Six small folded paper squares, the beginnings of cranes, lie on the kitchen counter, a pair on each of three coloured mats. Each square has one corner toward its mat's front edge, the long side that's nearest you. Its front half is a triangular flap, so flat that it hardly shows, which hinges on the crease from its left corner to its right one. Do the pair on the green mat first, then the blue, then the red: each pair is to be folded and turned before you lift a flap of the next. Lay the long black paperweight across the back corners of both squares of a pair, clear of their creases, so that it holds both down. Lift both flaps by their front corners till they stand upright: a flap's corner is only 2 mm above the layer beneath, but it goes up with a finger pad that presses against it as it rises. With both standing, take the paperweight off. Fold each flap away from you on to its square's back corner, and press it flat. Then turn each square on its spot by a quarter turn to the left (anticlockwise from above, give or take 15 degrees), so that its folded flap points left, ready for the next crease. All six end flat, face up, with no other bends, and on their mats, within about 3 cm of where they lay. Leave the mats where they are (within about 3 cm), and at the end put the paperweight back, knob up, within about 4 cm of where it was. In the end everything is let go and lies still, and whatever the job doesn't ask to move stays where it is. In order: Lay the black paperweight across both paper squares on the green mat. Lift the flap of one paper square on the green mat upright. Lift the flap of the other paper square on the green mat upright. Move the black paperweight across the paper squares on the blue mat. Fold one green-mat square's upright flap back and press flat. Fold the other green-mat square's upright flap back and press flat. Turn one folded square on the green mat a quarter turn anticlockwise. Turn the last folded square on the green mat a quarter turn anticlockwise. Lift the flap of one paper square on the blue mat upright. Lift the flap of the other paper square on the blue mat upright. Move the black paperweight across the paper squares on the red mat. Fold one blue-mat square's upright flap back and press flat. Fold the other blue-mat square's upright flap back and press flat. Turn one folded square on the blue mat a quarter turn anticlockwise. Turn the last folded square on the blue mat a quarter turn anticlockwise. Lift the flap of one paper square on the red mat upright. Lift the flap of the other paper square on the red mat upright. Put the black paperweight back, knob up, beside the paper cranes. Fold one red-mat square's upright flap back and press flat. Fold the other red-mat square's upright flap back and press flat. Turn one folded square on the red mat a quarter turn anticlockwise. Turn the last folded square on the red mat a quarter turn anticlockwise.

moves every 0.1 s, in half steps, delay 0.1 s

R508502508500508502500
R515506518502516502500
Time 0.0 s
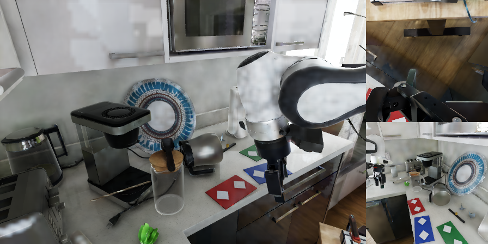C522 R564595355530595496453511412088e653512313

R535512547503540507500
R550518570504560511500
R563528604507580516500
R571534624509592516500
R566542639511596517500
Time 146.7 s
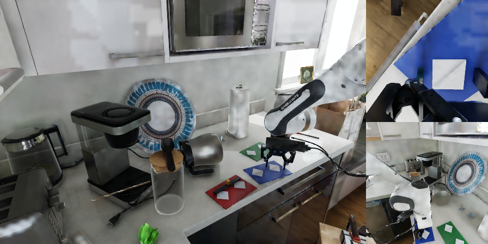C522 R603643448500600500407499536069e624512351

hold
R503498497
R501498496
R501498496
R501498496
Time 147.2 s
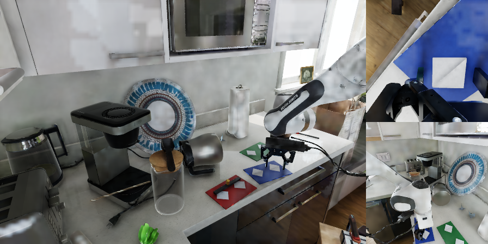C522 R603643448500600500406500535069e623512352

R501498496
R501498496
R501498496
R501498496
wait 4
R500496500500500500473
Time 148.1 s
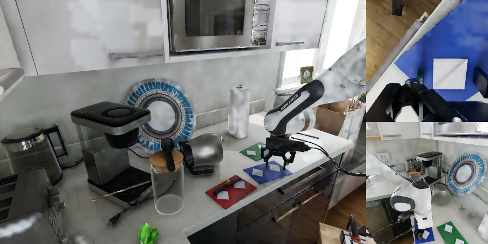C522 R603643448500600500406500535069e623512352

R500496500500500500473
R500496500500500500477
R500498498500500500487
hold
hold
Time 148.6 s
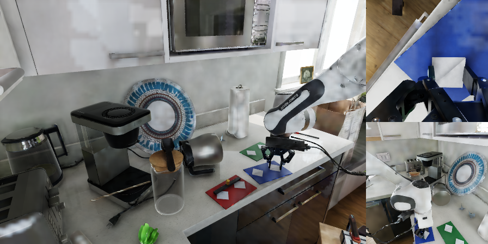C522 R603642448500600500406500535043e624512351

R500492498
R500482498
R500478500500470500500
R500476500502440500500
R498484502502402502500
R498490502500374502500
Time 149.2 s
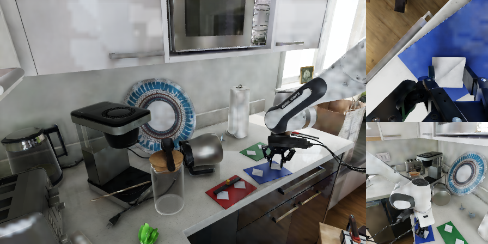C522 R603640448501600500402501520043e624511350

R498498502500358502500
R498502502500352502500
R496506501500354502500
R496510501500356502500
R496516501500380502500
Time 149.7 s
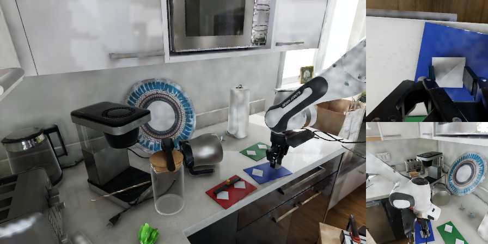C522 R603639448501600500421501439043e624511349

R494524501500404502500
R494524501500438502500
R494522501500464502500
R493518503501480504500
R493514505501488504500
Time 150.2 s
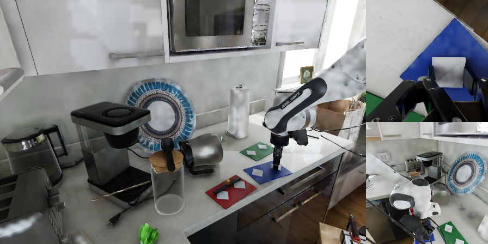C522 R604641448502600499457500410043e624511350

R493512505501492504500
R492510507501494504500
R492510507
R494508507
R497506505
